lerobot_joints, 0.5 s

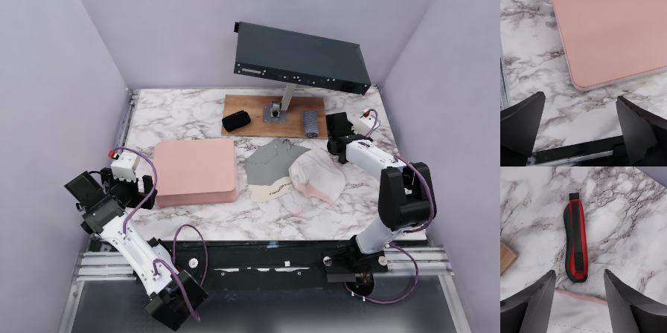R joints 11 94 58 -19 49 46, 381 -341 105, 51 -67 -55, -79 -61 1, 55. L joints 44 41 44 -54 44 40, 191 359 185, 81 -16 -56, -20 -98 -1, 80. Camera -167 40 936, 49 -1 -87, -2 -100 0
{"right_j1.pos": 10.8, "right_j2.pos": 93.6, "right_j3.pos": 57.6, "right_j4.pos": -18.9, "right_j5.pos": 48.8, "right_j6.pos": 46.1, "right_grip.pos": 61, "left_j1.pos": 44.3, "left_j2.pos": 40.5, "left_j3.pos": 44.0, "left_j4.pos": -53.8, "left_j5.pos": 44.0, "left_j6.pos": 40.5, "left_grip.pos": 90}

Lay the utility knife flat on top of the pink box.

{"right_j1.pos": 3.6, "right_j2.pos": 103.4, "right_j3.pos": 57.8, "right_j4.pos": -4.5, "right_j5.pos": 41.6, "right_j6.pos": 36.9, "right_grip.pos": 70, "left_j1.pos": 44.3, "left_j2.pos": 40.5, "left_j3.pos": 44.0, "left_j4.pos": -53.8, "left_j5.pos": 44.0, "left_j6.pos": 40.5, "left_grip.pos": 89}
